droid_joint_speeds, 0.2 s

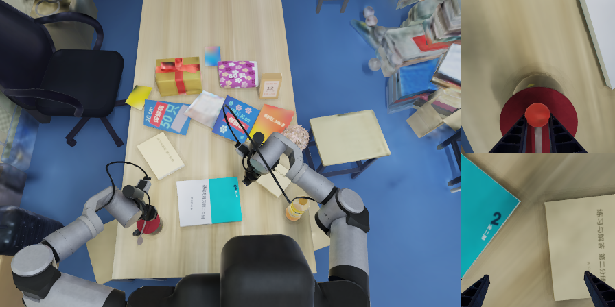R joints -70 -31 48 -74 -61 87 -84, 469 -75 150, 16 14 -98, 70 -72 0, 89. L joints -52 90 -69 -113 76 53 61, 334 343 121, 18 -5 -98, -26 -97 0, 21. Camera 63 29 1275, 40 -1 -92, -4 -100 -1

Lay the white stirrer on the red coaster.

[0.00, 0.00, 0.00, 0.00, 0.00, 0.00, 0.00, 0.15, 0.04, -0.08, -0.03, 0.07, -0.07, -0.04, -0.01, 1.00]
